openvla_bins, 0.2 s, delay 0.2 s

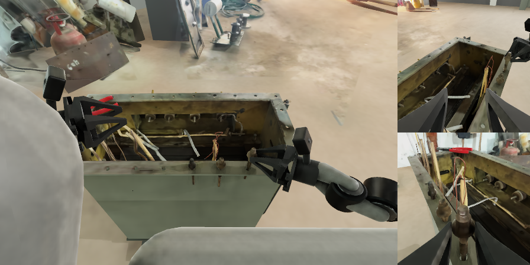R 144 61 492, -87 -23 44, 48 -64 61, 24. L -170 -35 415, 87 -22 45, 47 64 -61, 40. Base. Camera 1086, 0 -70 -72

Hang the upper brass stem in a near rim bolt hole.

129 136 135 126 130 129 0 128 128 128 128 128 128 119 128 128 128
